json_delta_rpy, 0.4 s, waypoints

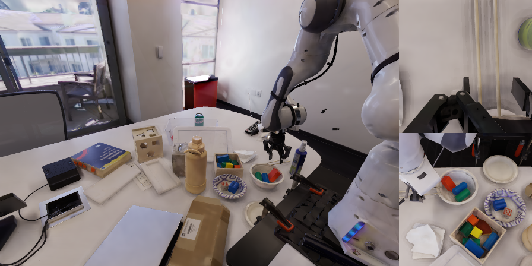R 379 -308 63, -14 -6 -99, -99 4 14, 55. Camera 38 530 647, 65 -59 -48, -66 -75 2

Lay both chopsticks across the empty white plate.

{"arm": {"position": {"x": -2.0, "y": -1.6, "z": -10.2}, "rotation": {"roll": 0.0, "pitch": 0.0, "yaw": 0.1}}}
